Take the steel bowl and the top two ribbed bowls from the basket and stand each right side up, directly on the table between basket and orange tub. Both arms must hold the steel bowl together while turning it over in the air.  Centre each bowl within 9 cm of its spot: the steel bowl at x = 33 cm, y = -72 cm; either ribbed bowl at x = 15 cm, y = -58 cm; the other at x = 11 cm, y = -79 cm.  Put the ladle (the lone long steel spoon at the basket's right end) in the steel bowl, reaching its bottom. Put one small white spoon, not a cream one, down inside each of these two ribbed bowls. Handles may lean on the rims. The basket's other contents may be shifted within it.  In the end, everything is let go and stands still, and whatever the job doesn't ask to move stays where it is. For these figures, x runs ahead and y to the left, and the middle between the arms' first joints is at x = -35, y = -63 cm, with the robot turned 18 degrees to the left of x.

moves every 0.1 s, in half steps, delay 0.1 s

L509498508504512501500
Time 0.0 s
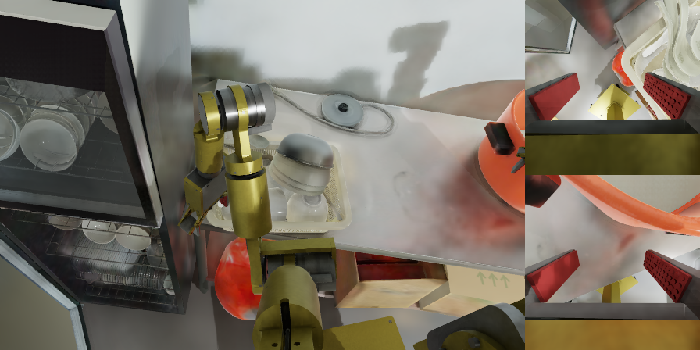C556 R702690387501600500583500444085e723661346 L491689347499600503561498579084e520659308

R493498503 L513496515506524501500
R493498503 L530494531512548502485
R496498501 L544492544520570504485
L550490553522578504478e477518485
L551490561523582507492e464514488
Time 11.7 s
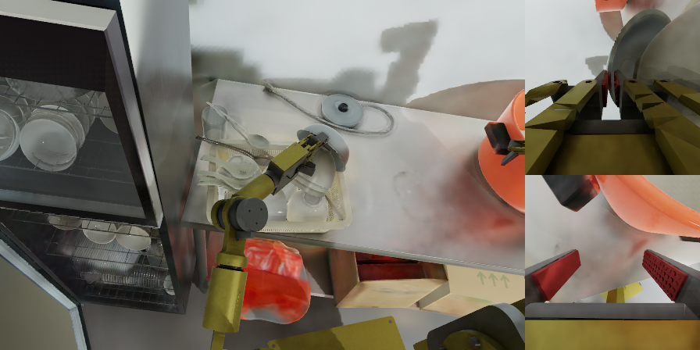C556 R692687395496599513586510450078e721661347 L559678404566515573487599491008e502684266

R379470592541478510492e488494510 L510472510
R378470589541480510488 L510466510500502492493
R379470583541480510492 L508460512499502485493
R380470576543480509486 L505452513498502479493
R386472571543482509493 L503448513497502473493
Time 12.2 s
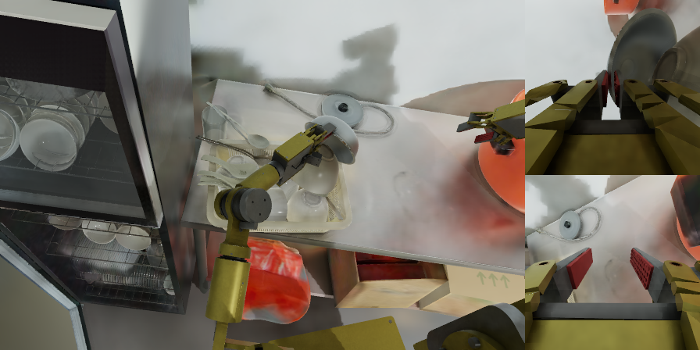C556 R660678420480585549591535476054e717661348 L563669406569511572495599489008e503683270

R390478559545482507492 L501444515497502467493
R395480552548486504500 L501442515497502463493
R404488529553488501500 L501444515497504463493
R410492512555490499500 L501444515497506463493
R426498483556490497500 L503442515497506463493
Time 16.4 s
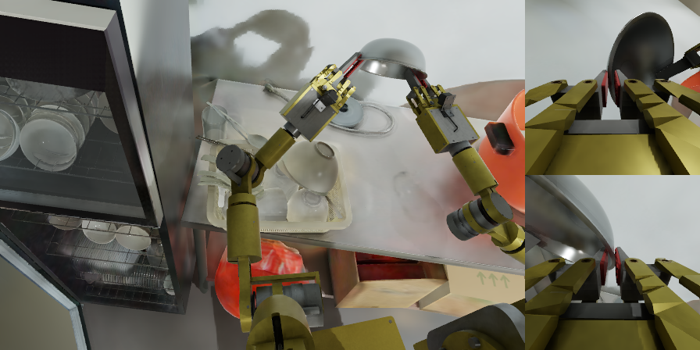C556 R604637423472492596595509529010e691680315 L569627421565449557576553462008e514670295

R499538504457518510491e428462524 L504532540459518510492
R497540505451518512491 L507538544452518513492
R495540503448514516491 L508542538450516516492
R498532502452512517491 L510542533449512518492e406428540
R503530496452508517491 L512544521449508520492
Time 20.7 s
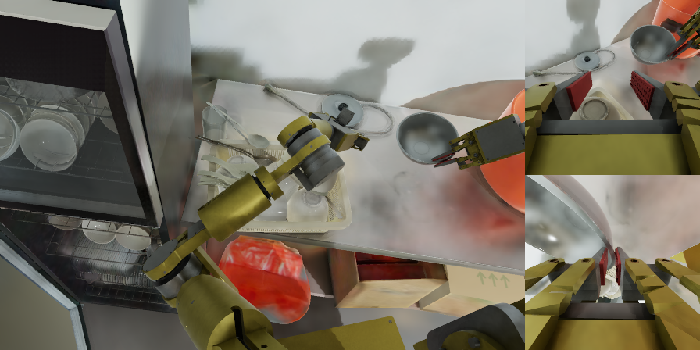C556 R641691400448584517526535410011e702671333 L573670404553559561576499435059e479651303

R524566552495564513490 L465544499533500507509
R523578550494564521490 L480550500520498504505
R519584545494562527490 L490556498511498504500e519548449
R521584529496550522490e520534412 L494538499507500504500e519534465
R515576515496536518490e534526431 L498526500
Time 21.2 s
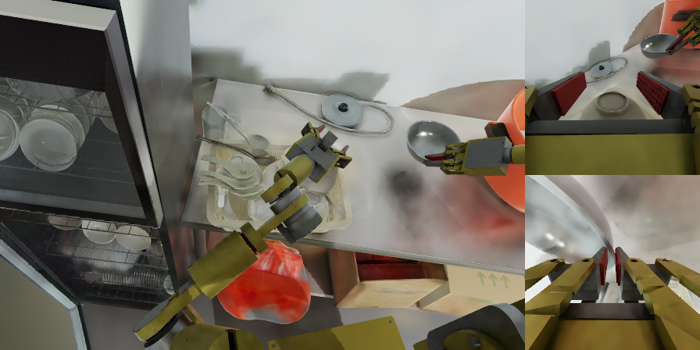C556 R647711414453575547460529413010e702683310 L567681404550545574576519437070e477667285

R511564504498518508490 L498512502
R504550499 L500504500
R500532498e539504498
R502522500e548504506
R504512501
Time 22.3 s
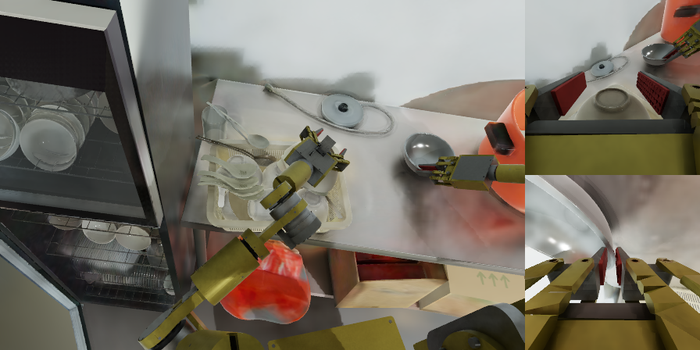C556 R648722415454573550453528416020e711686303 L567682405550544575576520438070e478669282

R498496498500500500507e521500508 L500530510507502497500
R495478495e522498513 L499534506504500499500
R496464491 L495528503
R494452501 L496520499
R492448511 L494516499
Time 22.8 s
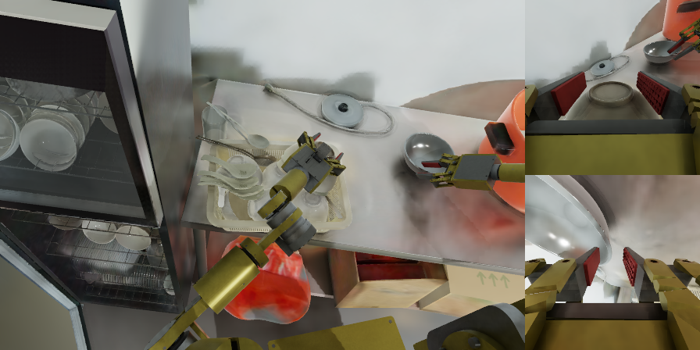C556 R648717414454574550453527416034e713685305 L567689407550540577576521439070e480672278

R493458513 L498508500500500500460
R494470511 L498502500500500500460
R496484507e511494518 L500500500500500500460
R499494504e514498511 L500500500500500500460
L500500500500500500460
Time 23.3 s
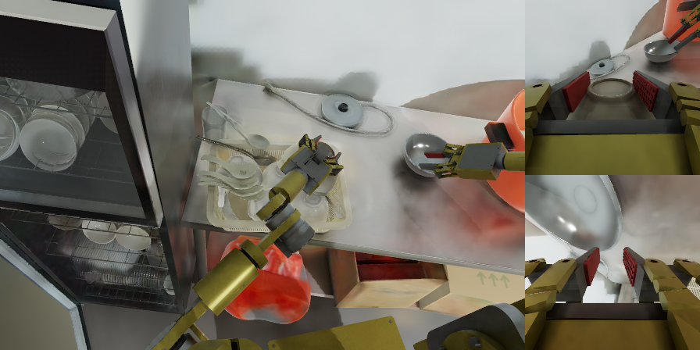C556 R646710416454573550453527416034e712684311 L566690407550540577576521439060e480672278

L500500500500500500460
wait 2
R496496499498500502500 L502488502
R492494498497502505500 L504472503
R486486499495504513500 L509456504
R482482496492504517500 L513446505
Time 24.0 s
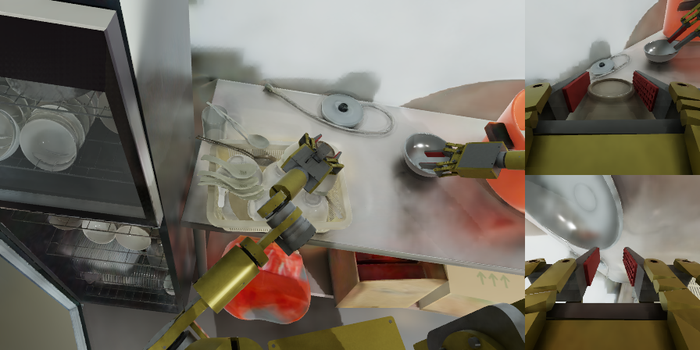C556 R645709416452573549451525416034e713684311 L566688407550541576576521439060e480671280

R475474495487506524505e500496508 L519426508499500496490
R469468494486506530505e500496508 L522408511497498493490
R468464496485506532506 L523392517486492479490
R464464495483508533500 L524384521473486464490
R465462493481508533505 L520402524466482456490
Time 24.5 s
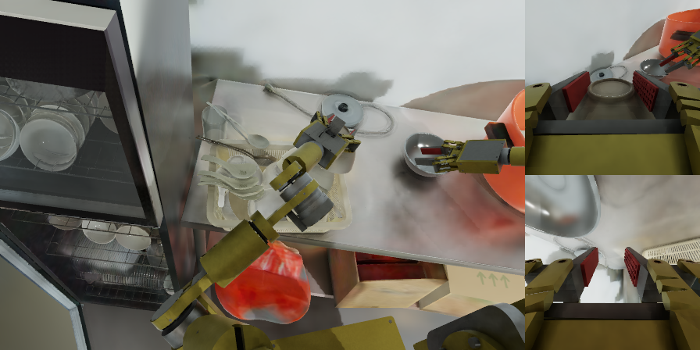C556 R638702414437565544443501418039e711683312 L571667409551542575581507441060e484666291

R467460491481508531500e501498504 L516426522461478451490
R471458492481506531505e509498506 L510462520454474446490
R474460489479504531500 L506492522449472441490
R476454489479504531500 L504510519445470440490
R476452487479504531500 L507514516443468439490
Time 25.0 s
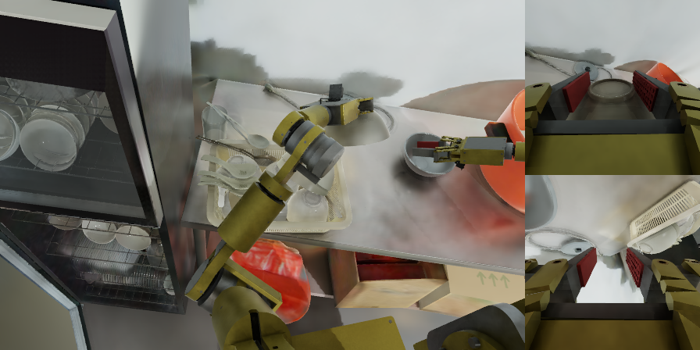C556 R629690412422551537443468424043e709683313 L574655414556547568579445472060e496662302

R480454486478504530500e511498506 L513522507443466441490e568510506
R481452484476502530500e517498508 L518530500442466443490e563512501
R485456485478500528500 L527540489440466445490
R484454487478500528500 L531546480437466446490
R486464489481500523500 L533546476441468449490
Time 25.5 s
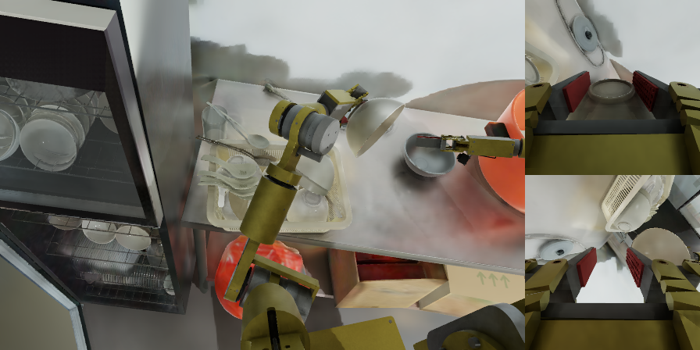C556 R623678407411535530455438436043e709682313 L578663415562551560537414535060e511665303

R489470492486500518500e513502498 L533546476444468452490e520514484
R493480493491500513500e523502499 L524534482460478465490e488510489
R497492495495500505500 L511526488475488481490
R498496498 L505510495487494491490
Le490500500
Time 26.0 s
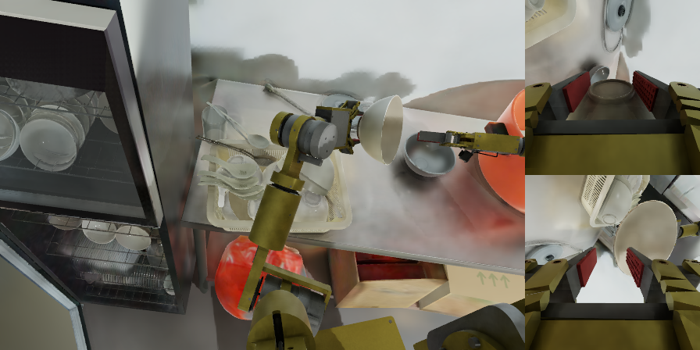C556 R621672406407526527463427443043e710682313 L584673410566553553500429571060e517668300

Le488500500
hold
hold
hold
R484504501500502500500
R467508501
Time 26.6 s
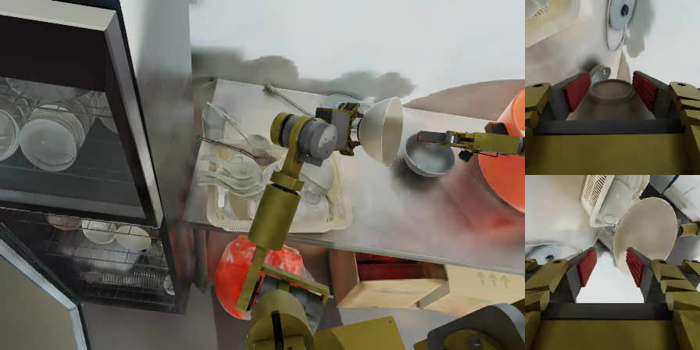C556 R621672406407526527462427443043e710682313 L584674410566553552500430571060e516668300

R457510501498502500496
R456510507e499500506
R455508509500500500491e510498512
R461514510500500498494
R467510510500500500463
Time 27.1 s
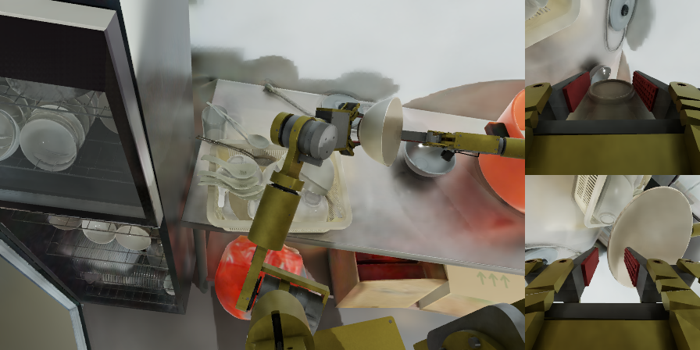C556 R610675407408527528461427444036e708682314 L584674410566553553500430571060e516668300

R470508506500500500466e508496512
R485504503500500500478e524498513
hold
hold
R502500500
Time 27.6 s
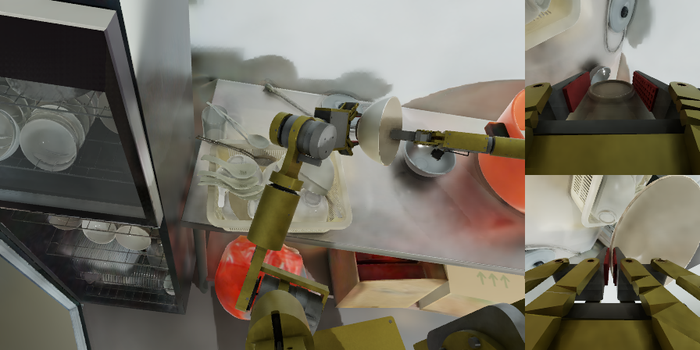C556 R606675409408526529462426445004e709682316 L583674410566554553500430571060e516668300

Re519500506
Re517500506
hold
hold
hold
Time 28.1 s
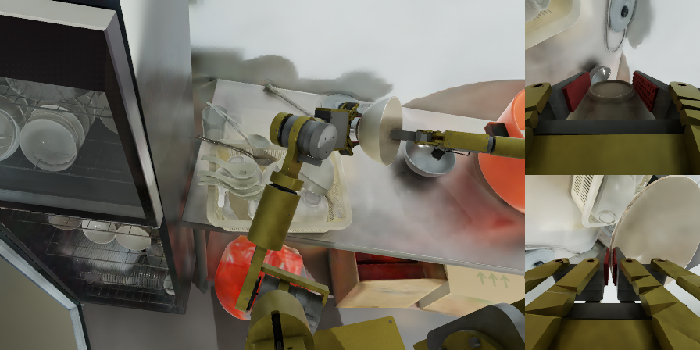C556 R606675409408526529462426445004e711682317 L583674410566554553500430571060e516668300

hold
L500500500500500500515
L500500500500500500515
R505496497 L488508508502500500514e458494504
R509494494 L476514516502500500507e444492505
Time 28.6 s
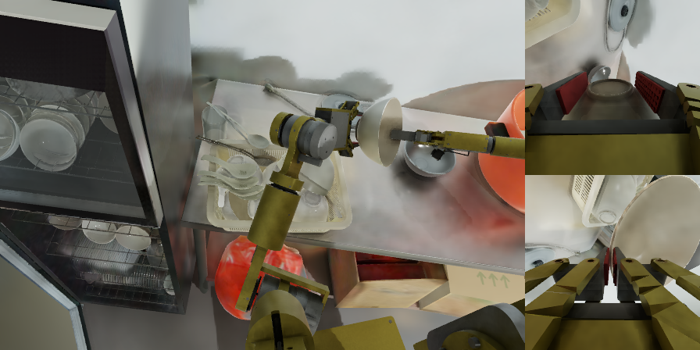C556 R606675409408527529461427444004e713681317 L584673411567552553499429570072e513666302

R541500480494498489496e539498508 L471522514510518520500
R572508466490496480496e558494516 L477518512521534537500
R596520460486494467496 L477514512530542545500
R607532456482494460496 L482514509535546550500
R611532457482494458496 L482512511534548554500
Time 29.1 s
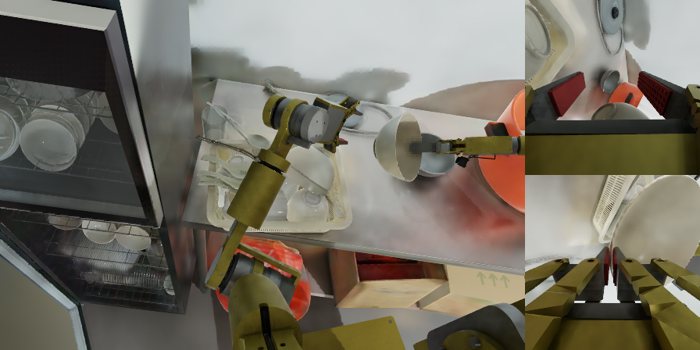C556 R625680399416550520447432450004e723678323 L579677413564562546542422546073e501656309

R611534457482492458496 L483512511532548553500
R608534459482492458496e535462550 L483512511534548552500
R608536459483494456496e521464545 L484514509534548552500
R600542459482494458496 L484514509532548553500
R600552461482492460496 L484512509534548554500
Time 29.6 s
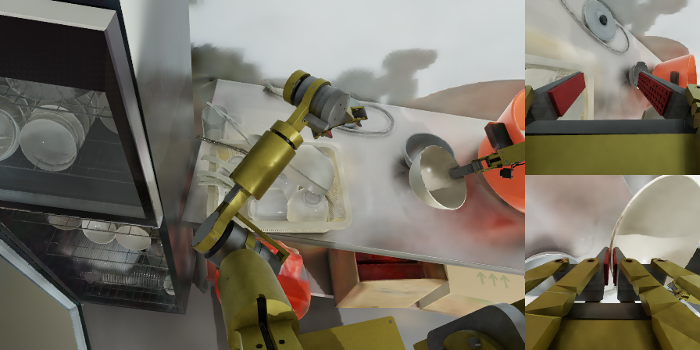C556 R652690388439579505428447455004e734670334 L576681415551576542583445499073e497644317

R591566463484494460496 L484512509534548552500e506482511
R586578467484494460496 L484514507532548552500e509492508
R571578470484496466496e502500500 L487520503526540542500
R558574477489498473496e498508491 L486530499521534537500
R528562485495498487496 L485540495513526527500
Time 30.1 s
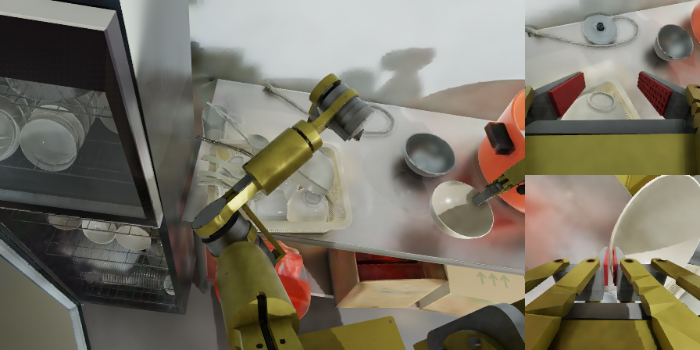C556 R675708379470595489415468457004e739665338 L571686417532582547587493452073e498639320

R507552493 L487544491506520520500e513536486
R500536498 L489534492503514513500e522540484
R502522498 L500524492501508506500
R500510500 L498512498
hold
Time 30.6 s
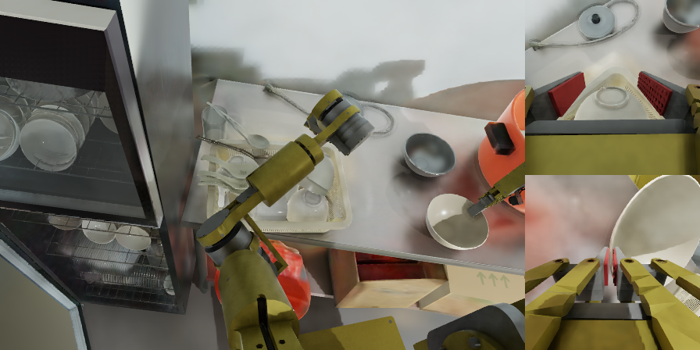C556 R676718377473596487415470456004e739668334 L569693415528584547579508440073e499644318

hold
hold
R500500500498502500531 L498504500
R500500500498502500531 L498508500502500498500
R502496500500500500527 L498520500e506532481
R504490501500500500509 L496528497504500499500e511540478
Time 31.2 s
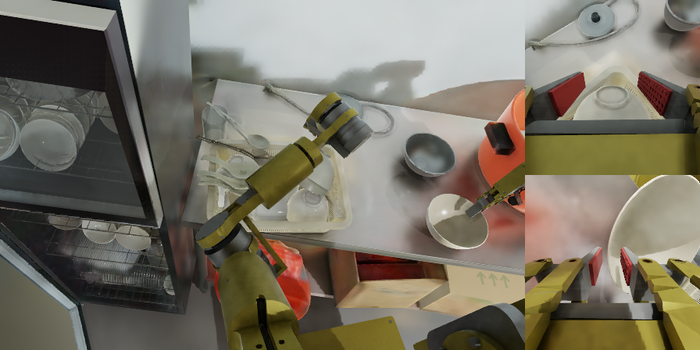C556 R677718377474596487415471457034e739667335 L568696416528583548579509440073e499646316

R507472504 L499528496
R511456506 L495530495502500498500
R511446508 L493522493502500500496
R509442508 L492518490e504524482
R505452505 L493512493500500500470e509522486
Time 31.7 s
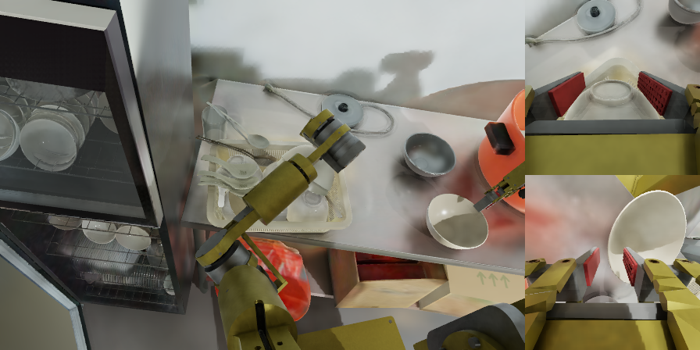C556 R679709378474596486415471457034e739665338 L567702414528582550579510440071e499653312

R501462504e480492516 L497508495500500498473
R500478502e482498509 L498504498500500500460
R496492501 L498502498500500500460
L500500500500500500460
hold
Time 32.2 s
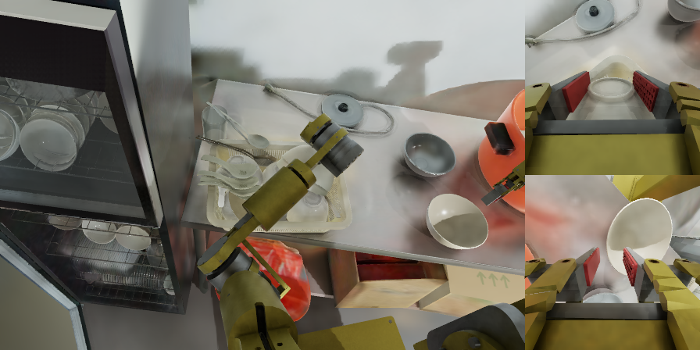C556 R679702379474596487415471457034e737663341 L567702414529581551579510439060e500656310

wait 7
R493500503502500502500 L500494500503500496490
R489498504503500505500 L500490500505500495490
R474496509504502509500 L498482500510500490490
R460494514505502513500 L498472498515500487490
R445492519508502520500 L495466495517500485490
R436490524509504524500 L497460495518500483490
